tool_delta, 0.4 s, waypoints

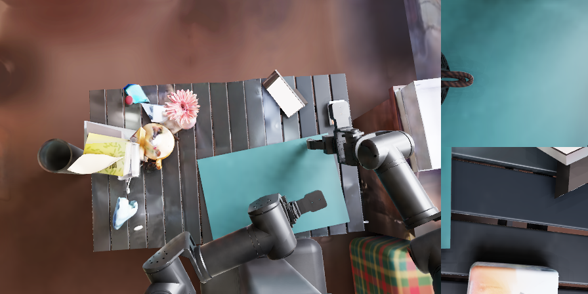R 337 1250 194, -14 96 23, 98 9 20, 78. L 204 1201 -24, 24 97 10, 37 0 -93, 14. Camera 1257, 0 99 13, 100 0 0

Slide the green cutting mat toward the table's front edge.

R500500501500500500499 L501499499500500500486
